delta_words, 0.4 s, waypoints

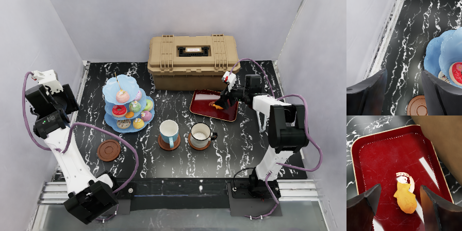R 205 861 607, -75 46 47, 52 -1 85, 57. L -427 662 458, -27 48 84, 95 -1 31, 49. Camera 947, -2 86 51, 100 3 0

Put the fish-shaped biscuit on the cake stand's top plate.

R right 11 down 17 tipnear 2 ccw 4 tipleft 1 open 1 L right 0 tipaway 0 open 1
